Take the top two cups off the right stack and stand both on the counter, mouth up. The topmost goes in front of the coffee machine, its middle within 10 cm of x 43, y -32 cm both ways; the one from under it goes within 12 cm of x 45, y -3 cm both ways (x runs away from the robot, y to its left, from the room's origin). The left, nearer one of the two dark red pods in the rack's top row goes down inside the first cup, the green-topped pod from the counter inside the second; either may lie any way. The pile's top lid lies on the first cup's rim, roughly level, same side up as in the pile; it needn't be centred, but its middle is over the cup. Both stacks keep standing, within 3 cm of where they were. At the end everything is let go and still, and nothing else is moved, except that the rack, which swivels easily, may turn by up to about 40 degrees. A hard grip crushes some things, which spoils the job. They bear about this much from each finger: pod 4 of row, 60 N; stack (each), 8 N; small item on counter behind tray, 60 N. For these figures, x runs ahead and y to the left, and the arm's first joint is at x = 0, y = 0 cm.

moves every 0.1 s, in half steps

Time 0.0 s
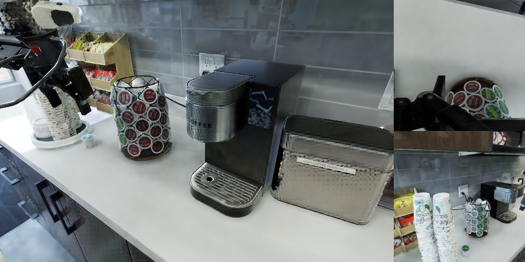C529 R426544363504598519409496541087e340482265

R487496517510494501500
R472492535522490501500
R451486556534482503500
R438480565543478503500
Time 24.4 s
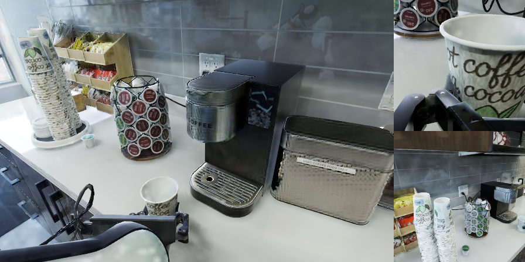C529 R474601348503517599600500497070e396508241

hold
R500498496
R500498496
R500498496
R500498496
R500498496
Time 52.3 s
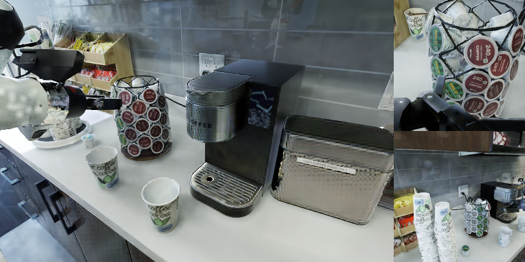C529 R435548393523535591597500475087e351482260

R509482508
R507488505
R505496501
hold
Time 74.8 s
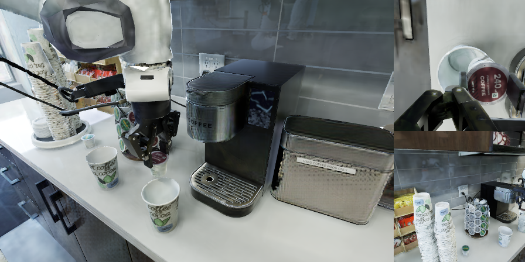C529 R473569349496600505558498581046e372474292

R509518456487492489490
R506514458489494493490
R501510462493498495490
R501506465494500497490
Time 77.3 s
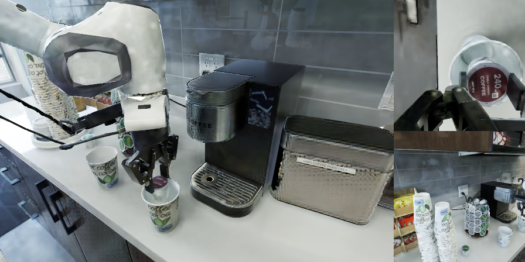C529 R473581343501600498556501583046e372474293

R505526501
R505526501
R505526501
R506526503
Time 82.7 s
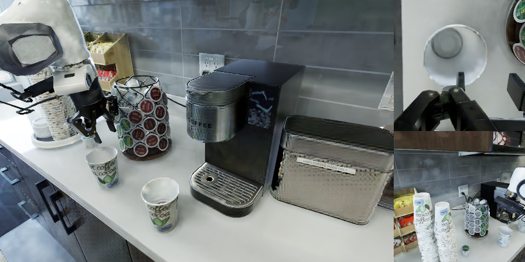C529 R430572385507598517549482585050e360475279

R428498560513502495500
R442500547511504496500
R440500548510504497500
R440502553511504498500
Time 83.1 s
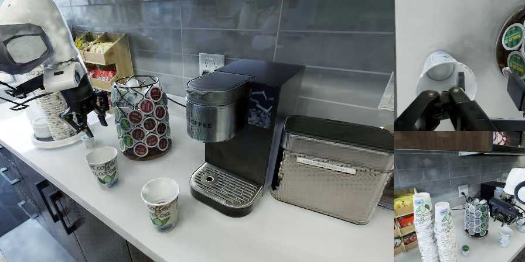C529 R421572393508598520549479585050e360474280

R435502563509502499500
R449506552509504499500
R452508557504504502500
R453508566500504504500
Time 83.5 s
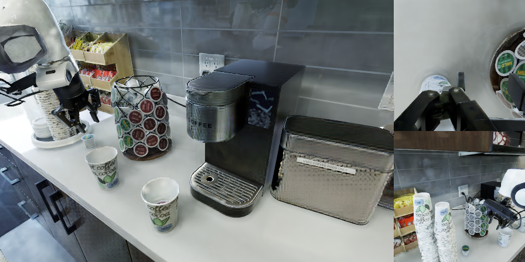C529 R412572401506597522548478585050e360474283

R448508578500502507500
R460506567499504505500
R461510569495504507500
R460510571493504511500
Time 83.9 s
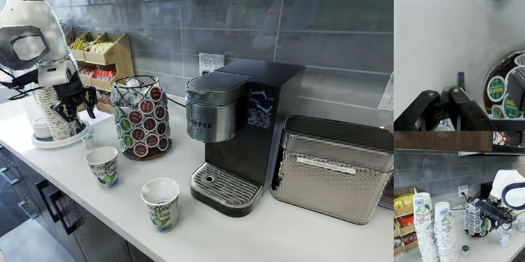C529 R404573410502598521548481585050e362473291

R453510578490502515500
R464508565492504509500
R463512568490502510500
R460516571489504513500
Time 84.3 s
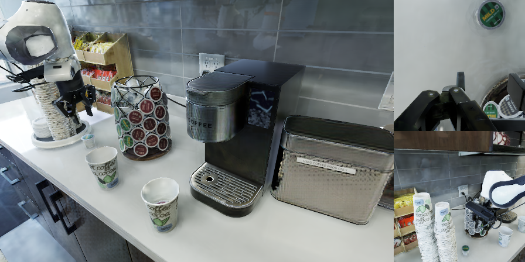C529 R397575420495598517548488587050e364473301

R458518575487504514500
R466516566490504510500
R474526554491504508500
R480530542492504507500
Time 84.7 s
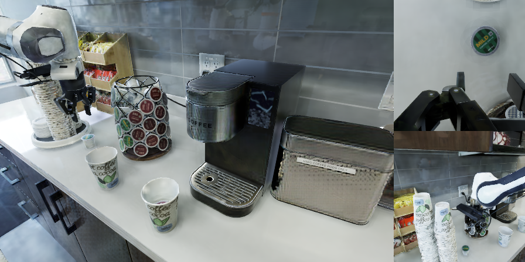C529 R391578429489599512548495587050e365474312

R484530532494504506500
R487526526496504505500
R490520522
R492516518
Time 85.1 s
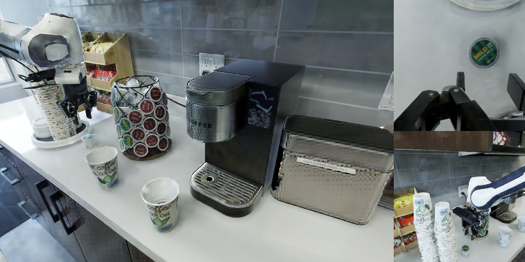C529 R389583432486599509549498587050e366476318

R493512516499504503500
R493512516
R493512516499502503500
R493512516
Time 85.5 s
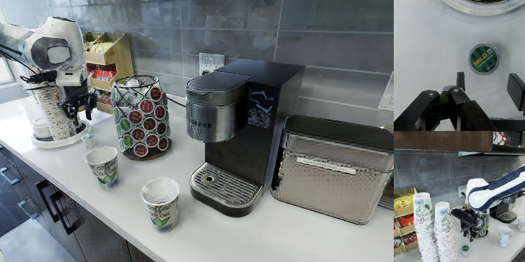C529 R388585434485599509549500587050e366477320

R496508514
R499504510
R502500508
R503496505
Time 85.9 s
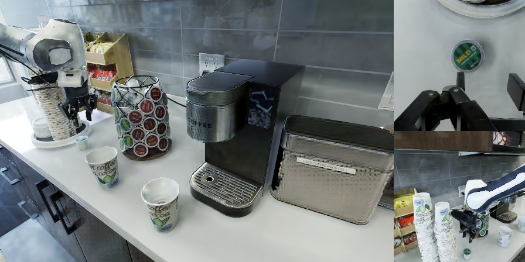C529 R387586435485599508549500587050e366477322

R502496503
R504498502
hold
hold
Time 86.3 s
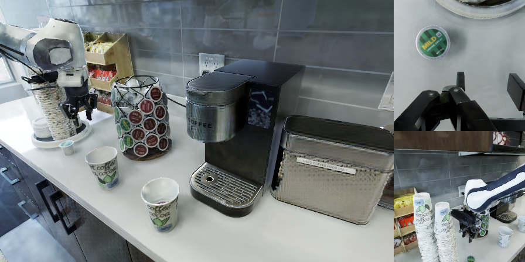C529 R387586435485598508549500587050e366477322

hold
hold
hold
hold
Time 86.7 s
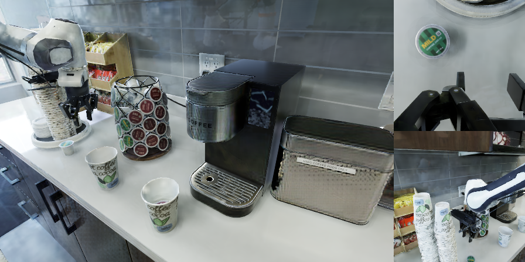C529 R388586435485598508549500587050e366477322

hold
hold
R483510487503502505510
R466520473506502510510
R453530458508500514507
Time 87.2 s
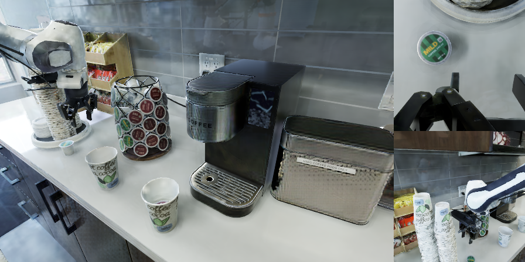C529 R385587435481598510551501586061e366477322

R446534443511498515500
R442532436511498515500
R440530433512496514500
R457518446510496510500
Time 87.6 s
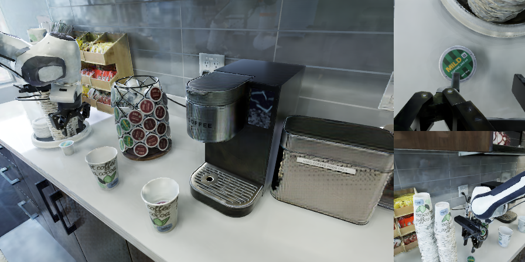C529 R377593429473595514551502586060e365476318

R464524458508496507500
R469530470506498503500
R470536476505498501500
R476528482
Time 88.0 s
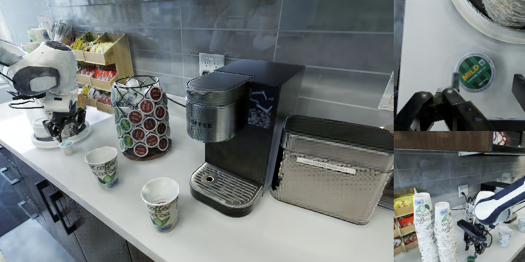C529 R373597426471594516551501586060e364475316

R480526486
R486526492
R490526494
R491528496
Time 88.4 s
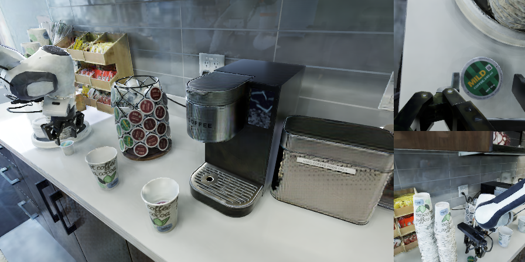C529 R372600425470594517551501586060e364476317

R491528496
R489528497
R489526497
R491522496
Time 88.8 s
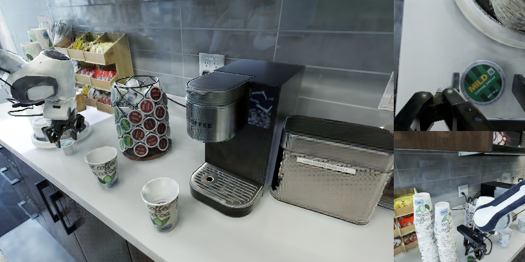C529 R371603426470594517551501586060e364476319

R494516494
R496510493
R496508493
R496506493
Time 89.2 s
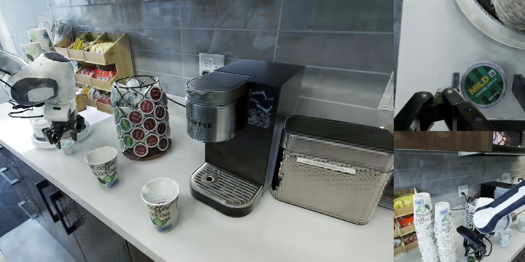C529 R370604426471594517551501586060e364476320

R496506493
R499504494
R500500496
R502498496
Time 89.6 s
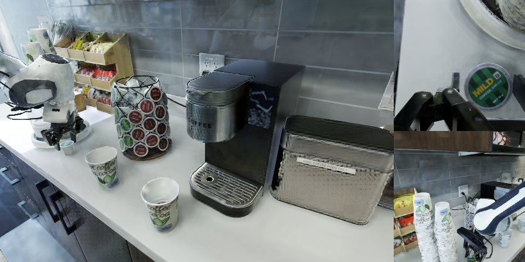C529 R370605425471594517550500587060e364476320

R502496499
R502496499
hold
R499496498
R499496498
hold
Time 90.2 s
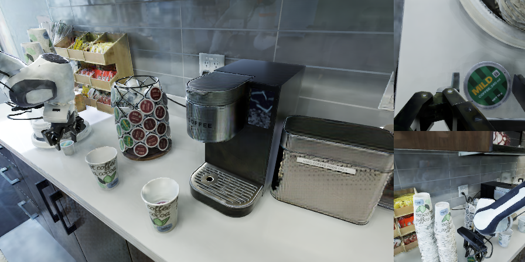C529 R370605425471594517550500587060e364476320

hold
hold
hold
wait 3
R500500500501500502460
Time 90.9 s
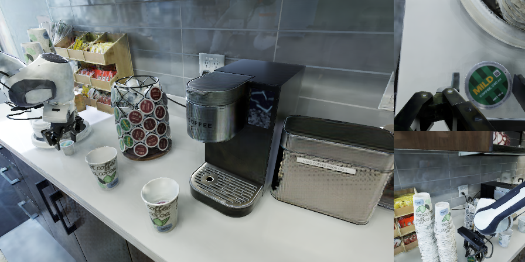C529 R370604425471594517550500587059e364476320

R500500500501500502460
R500500500500498500460
R500500500500498500460
R500502500498498501460
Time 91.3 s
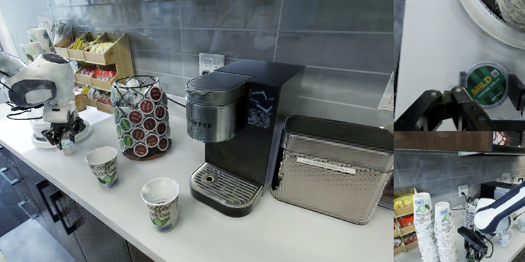C529 R370604425471594518550500587047e364476320

R500502500498500501460
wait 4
R512476493
R525452483499500498490
R547426469497498495490
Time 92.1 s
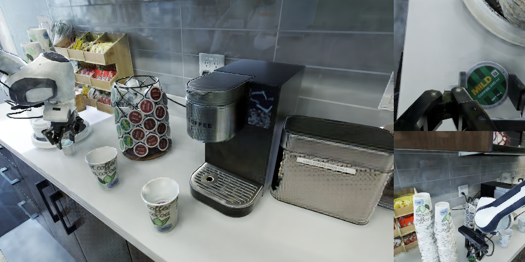C529 R372602424470594516549500587047e364476317

R564406454498498492490
R582398439496500489490
R592398426495500487490
R586414425495500487490
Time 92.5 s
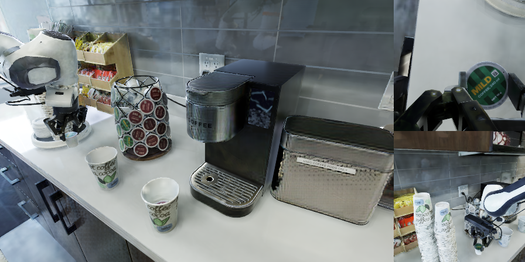C529 R384589416474595514547500588047e365474306

R576430428495502487490
R568444433493502488490
R545466453494502490490
R546468455494502490490
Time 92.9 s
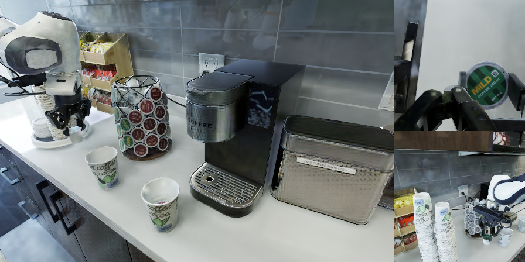C529 R393580407477597512546500589047e364473296

R553468451494500490490
R564462442495500487490
R551466457496500489490
R553462456496500489490
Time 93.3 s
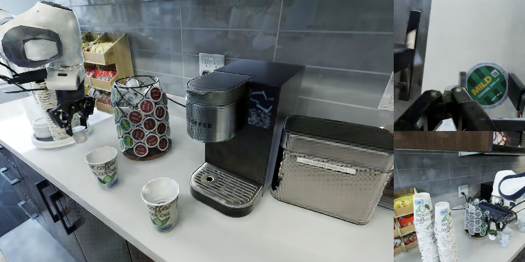C529 R401576400481598510547500589047e363473291

R556462454496498489490
R569458447495496487490
R555466459496496489490
R558464460496496489490
